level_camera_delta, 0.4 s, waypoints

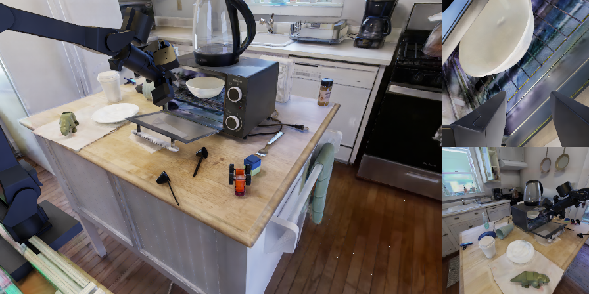R -148 243 736, 47 61 64, 24 60 -76, 30. Camera 419, -1 55 84, 100 2 0

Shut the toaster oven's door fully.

R457542436477469466501
